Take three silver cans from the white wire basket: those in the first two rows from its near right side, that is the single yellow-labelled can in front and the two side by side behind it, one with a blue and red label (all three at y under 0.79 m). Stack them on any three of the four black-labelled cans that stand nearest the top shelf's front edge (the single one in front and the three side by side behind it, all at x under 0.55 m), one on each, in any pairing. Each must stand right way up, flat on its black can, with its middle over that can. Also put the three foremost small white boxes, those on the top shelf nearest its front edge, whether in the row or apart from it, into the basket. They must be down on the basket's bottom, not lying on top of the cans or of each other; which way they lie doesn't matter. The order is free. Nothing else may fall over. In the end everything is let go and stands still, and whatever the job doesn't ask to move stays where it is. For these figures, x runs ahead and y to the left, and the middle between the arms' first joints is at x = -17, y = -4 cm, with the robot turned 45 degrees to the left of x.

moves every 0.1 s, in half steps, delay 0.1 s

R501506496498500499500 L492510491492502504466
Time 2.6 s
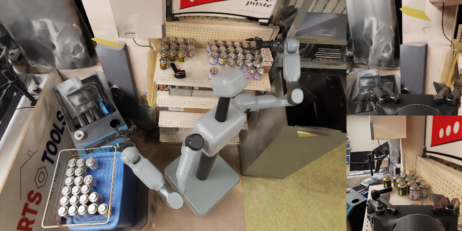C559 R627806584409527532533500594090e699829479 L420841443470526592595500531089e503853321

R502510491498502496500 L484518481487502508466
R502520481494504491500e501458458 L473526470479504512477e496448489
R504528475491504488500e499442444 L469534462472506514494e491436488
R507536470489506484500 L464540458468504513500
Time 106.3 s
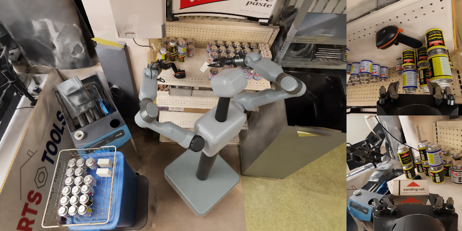C559 R564827555415544530544528585075e670767456 L491827559538547579411495546063e463777411

R452512474490490503490 L536522435513506500500
R441514466488488506490 L536518435514504501500
R438514463486486505490 L535518436514504501500
R438514463486486505490 L535518436513504502500
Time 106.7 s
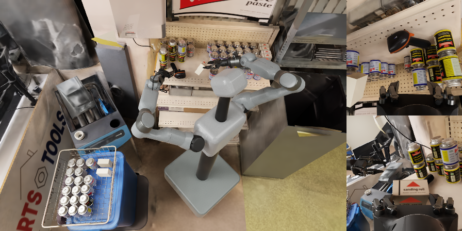C559 R553828549412543519536536586075e670765464 L498830545541537583413488548063e459782396

R436514462486486505490 L536518432515500504500
R439516464488486506490 L535514436515500504500
R438516463486486505490e499504569 L537516433515500504500
R436516462486486505490 L533514432518498506500
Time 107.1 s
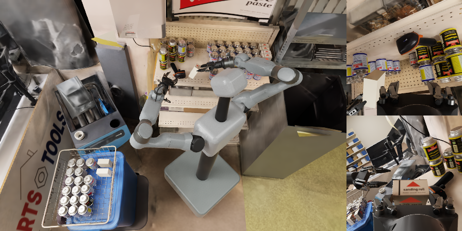C559 R542829543409540509528543586075e669765474 L503832534539529587413481546063e457787384

R439512462488486506490 L536514435515498506500
R447512468489488504490 L532512444514498505500
R456510475490490503490 L528508453512498504500
R464508481492494501490 L522510461509498502500
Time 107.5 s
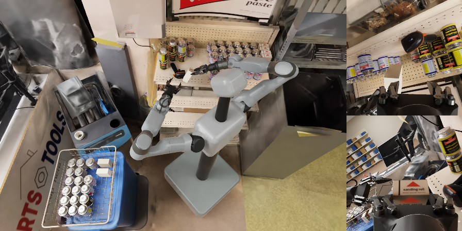C559 R530831536407537497518551584075e668766487 L508835522535520592413470540063e457795372

R471506486493496502490e500514543 L518506469506498502500
R477506488496494502490e507518540 L514504475506498502500
R481504488495494504490 L512502481
R486504492 L509504484504500501500
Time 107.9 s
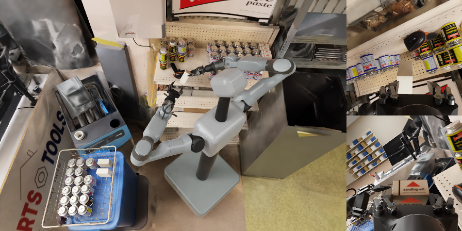C559 R525832533407536493514554583075e667767494 L511835517534516593413468537063e457799367

R488504493497498500490 L505502486
R486504492 L507504488502500501500
R488504493496498502490e504514525 L507502488503500502500
R488504493496496502490e506520529 L508502486
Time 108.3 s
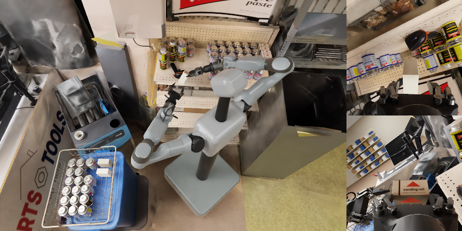C559 R523832532407535492513555583075e667768496 L511836514533515593413465536063e457802364

R492504494 L504502491
R496502499 L502500497
hold
hold
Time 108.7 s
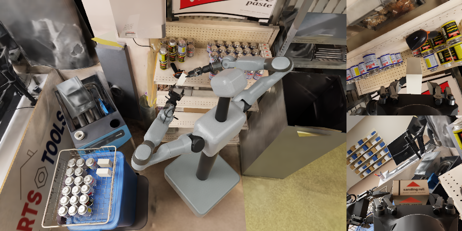C559 R522832531407534490511556582075e668770500 L512836513533514593414465536063e457803363

hold
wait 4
L503502510502498501500
L506504522
L515506534
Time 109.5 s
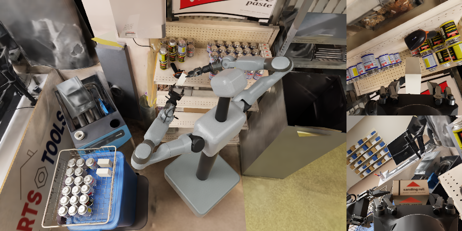C559 R522833531407534490512556582075e667770500 L513836515532513594413464535063e457801367

L510504540
L509502532
L506502525
L506502522
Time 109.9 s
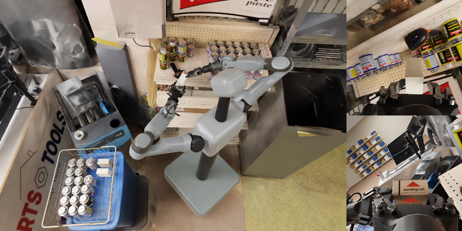C559 R522833531407534490512556582075e667770500 L515837521532514594413464535063e455795377

L504502521
L504500518
L503500512
L503500512
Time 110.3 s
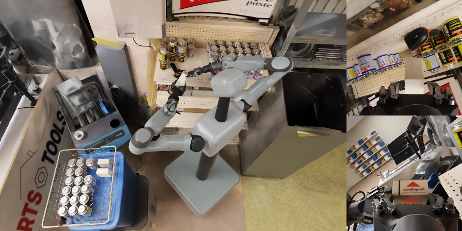C559 R522833531407534490512556582075e667770500 L516837524532514594414464535063e455793382

L505502514
L505500516
L503500510501500498460
L500498503501500498460
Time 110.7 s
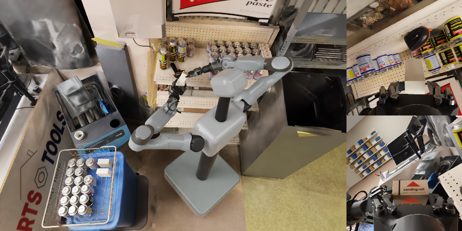C559 R522833531407534490512556582075e667770500 L516838527532514594413464535058e454791385

L500500500500500500460
L503500500500502500462
L503500500500502500462
L503500500500500500462
